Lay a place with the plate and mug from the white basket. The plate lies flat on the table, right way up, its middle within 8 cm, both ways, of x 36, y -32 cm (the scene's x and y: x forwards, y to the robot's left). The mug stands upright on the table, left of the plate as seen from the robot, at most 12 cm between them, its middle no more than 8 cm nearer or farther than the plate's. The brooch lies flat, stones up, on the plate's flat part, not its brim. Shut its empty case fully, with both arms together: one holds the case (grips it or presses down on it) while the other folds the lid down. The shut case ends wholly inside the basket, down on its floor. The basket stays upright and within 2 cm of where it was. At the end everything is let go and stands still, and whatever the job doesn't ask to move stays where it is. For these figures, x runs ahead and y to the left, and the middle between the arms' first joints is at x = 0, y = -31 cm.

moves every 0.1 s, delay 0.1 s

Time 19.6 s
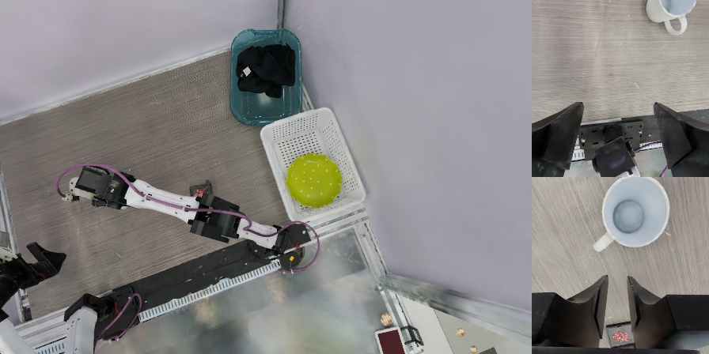C578 R389743287446584506501494600023 L350723241495580560593482532087

R554488521500527494500
R555491521500527493500
R557495520499527492500
R558497519499528492500
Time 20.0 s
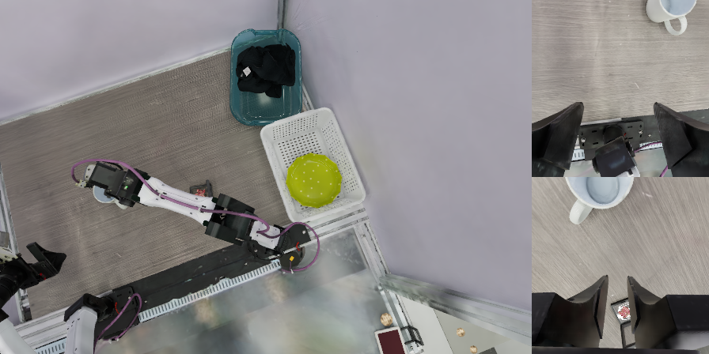C578 R402739292452586518523493597023 L350723241495580560593482532087

R559499518499528491500
R560500517499528491500
R559500516500528491500
R561502516500528491500
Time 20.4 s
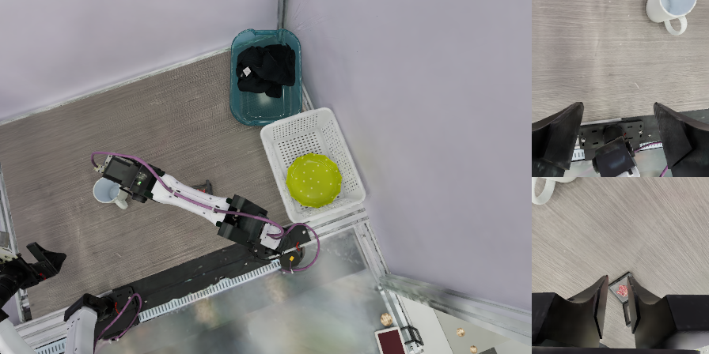C578 R415738297462588528545491589023 L350723241495580560593482532087

R561503515500528491500
R562502515500528491500
R562502515500528491500
R562502514500528491500
